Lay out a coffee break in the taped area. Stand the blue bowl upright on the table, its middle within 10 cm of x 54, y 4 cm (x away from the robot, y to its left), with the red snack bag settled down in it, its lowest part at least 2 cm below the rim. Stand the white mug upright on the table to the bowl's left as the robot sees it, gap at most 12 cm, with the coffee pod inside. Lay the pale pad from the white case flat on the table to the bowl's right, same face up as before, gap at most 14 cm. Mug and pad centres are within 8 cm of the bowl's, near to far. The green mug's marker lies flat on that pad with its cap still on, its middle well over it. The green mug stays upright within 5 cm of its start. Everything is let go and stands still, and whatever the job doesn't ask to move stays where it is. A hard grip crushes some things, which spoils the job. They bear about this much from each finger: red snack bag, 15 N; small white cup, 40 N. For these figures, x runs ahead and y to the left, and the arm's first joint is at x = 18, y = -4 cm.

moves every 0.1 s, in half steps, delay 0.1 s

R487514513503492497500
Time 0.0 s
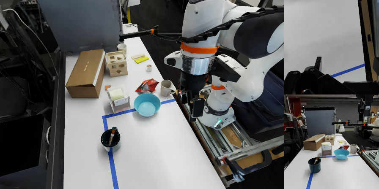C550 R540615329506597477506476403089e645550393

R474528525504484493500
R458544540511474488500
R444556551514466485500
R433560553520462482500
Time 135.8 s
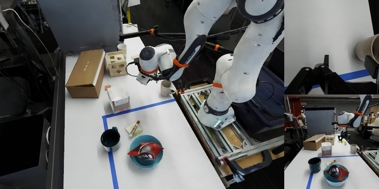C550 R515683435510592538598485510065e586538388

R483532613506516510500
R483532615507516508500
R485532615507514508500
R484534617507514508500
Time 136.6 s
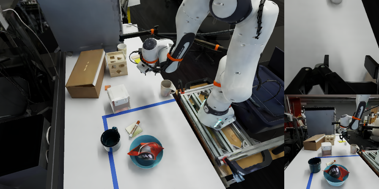C550 R515688462505592539600497494065e574542395

R486538618505510503500
R486538616505508503500
R486534591504506501500
R488534581
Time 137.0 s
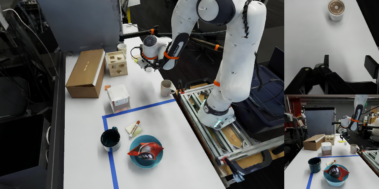C550 R515690476504591540599500488065e568546400

R488532573
R487528569
R486528562500496498500
R486528554
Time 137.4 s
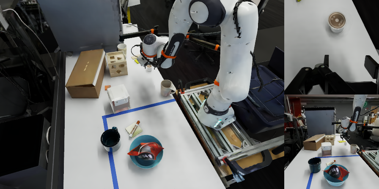C550 R515692484505591541599501487065e564549403

R485526548
R487526542
R485524540
R485524538
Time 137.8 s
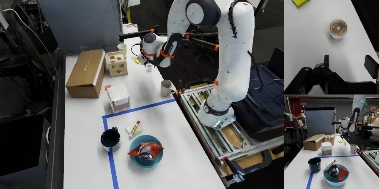C550 R515693489504591541599501487065e562550406

R488524536
R488524534
R488524528
R487524524
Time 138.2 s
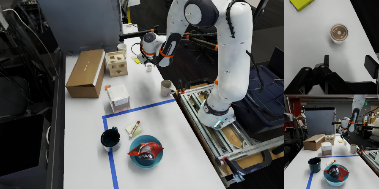C550 R515693492505591542599501487065e562551407

R485522519
R486520517
R488520516
R488520516
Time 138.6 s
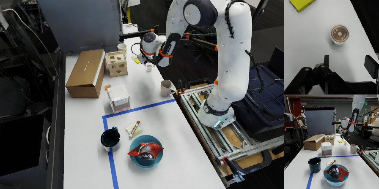C550 R514694492504591542599501488065e561552408

R490518516
R493514513
R494508507
hold
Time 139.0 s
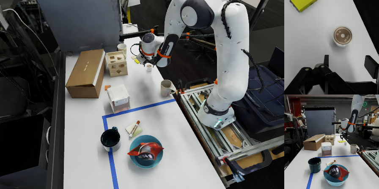C550 R513696494505591541599500488065e559554409

hold
R501494496
R503494497
R503496497
R503496497
R503496497
R503496497
R503496497
R503496497
R506506512
R506518526
R509532541
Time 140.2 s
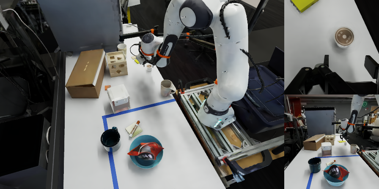C550 R513697495505591541599500489065e559555410

R507544551
R501550551
R495552548
R491548541
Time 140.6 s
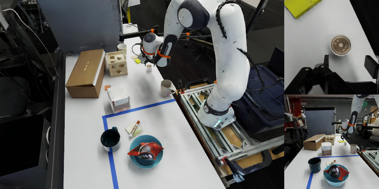C550 R516699500505591541599500488065e558557413

R490544535
R489538530
R491530523
R491528523
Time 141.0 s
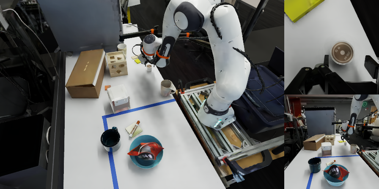C550 R516704504505591541599500488065e556561417

R491528521
R491530523
R493530523
R492528519
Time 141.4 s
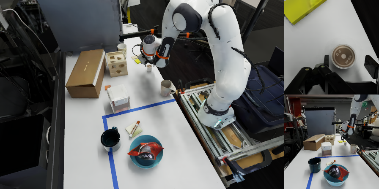C550 R516705506505591541599500488065e555562418

R493524515
R491520512
R492518510
R492516510
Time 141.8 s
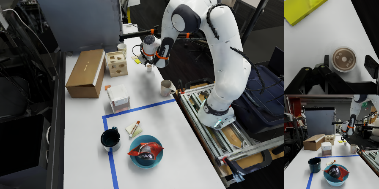C550 R516706507505591541599500488065e554563419

R492518508
R494516507500498500473
R497512505500498500473
R497508503500498500477
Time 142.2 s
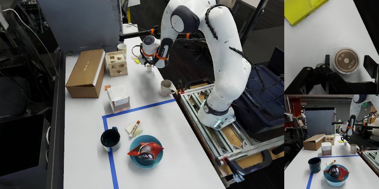C550 R515708507505591541599500489057e554565420

R500502502500500500487
hold
hold
hold
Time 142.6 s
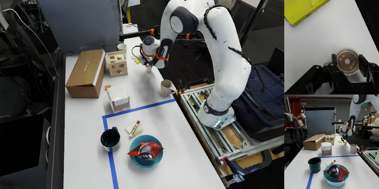C550 R515708508504591541599500489042e554565420

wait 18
R499478494
R499460487
R494452462498514500500
R494448437496524499500
R492450414492536498500
R494454400492542498500
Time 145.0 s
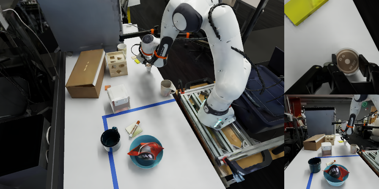C550 R513704504506592540598501483042e555562417

R498456397492546500500
R504456400491550502500
R513454405491552502500
R516452409491554502500
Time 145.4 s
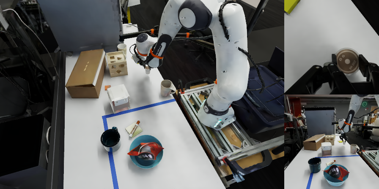C550 R511699490514593533592500461042e558555410

R519450414491556504500
R521448416493556505500
R524448421492556507500
R525448424494556507500
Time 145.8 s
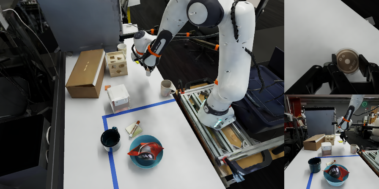C550 R513693477519595524578500438042e563550404

R529448425494556507500
R531448427494556507500
R533448427494556507500
R535446428496556507500
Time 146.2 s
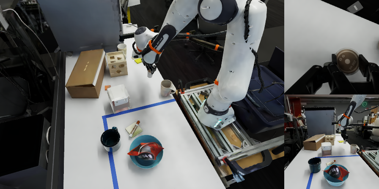C550 R516687467521597514558499419042e570545399

R536446430496558507500
R540444431498558510500
R544444432498558510500
R550444433498556510500
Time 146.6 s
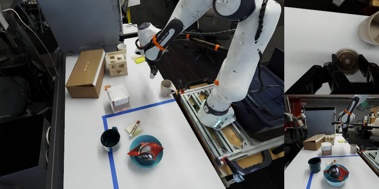C550 R521681457520598506534499406042e579541395

R556444433500556510500
R561444436499556512500
R571450438499556512500
R574456443499552512500
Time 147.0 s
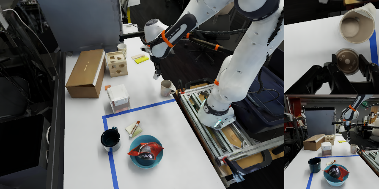C550 R529674447516599500504500400042e593537388

R561466458500540508500
R552486469503534507500
R544502477503530507500
R540514484503526505500
